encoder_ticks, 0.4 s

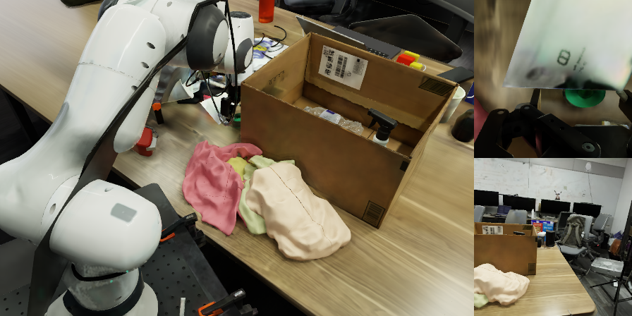R joints 40 54 2 -84 -3 136 107, 530 467 46, -2 -1 -100, 91 42 -2, 88. Camera 41 -386 845, 35 61 -71, 87 -50 0
2498,2661,2069,1095,2015,3592,3266,88

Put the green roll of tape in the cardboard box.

2500,2694,2065,1116,2010,3619,3265,88
